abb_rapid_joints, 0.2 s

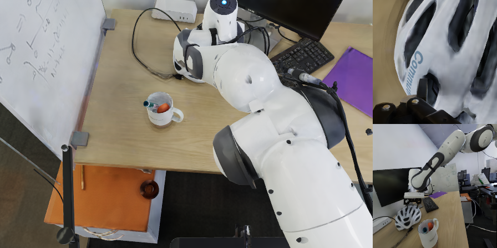R joints 23 77 -20 -54 25 148 57, 838 155 114, 35 2 -94, 77 56 30, 80. Camera 101 256 965, 46 -1 -89, -2 -100 1
MoveAbsJ [22.7,76.8,-20.4,-54.0,24.8,148.0,57.0], vmax, fine, tool0;
g_MoveTo 80.2;

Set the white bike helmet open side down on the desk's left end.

MoveAbsJ [22.6,77.9,-21.1,-52.5,24.3,147.6,57.4], vmax, fine, tool0;
